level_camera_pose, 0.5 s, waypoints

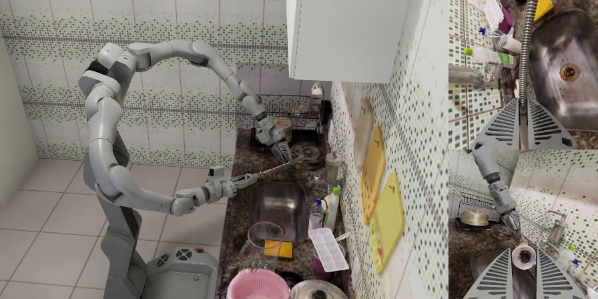R 108 1162 1479, 76 17 63, 65 -34 -68, 47. L 303 1223 1682, 52 75 -40, -72 64 26, 14. Camera 1431, 0 56 83, 100 0 0
R527791620576517563565466432047 L576806671552575460428564526014

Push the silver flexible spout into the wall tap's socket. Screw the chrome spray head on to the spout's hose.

R527791619576518562565480427003 L576806671552575460428564526000
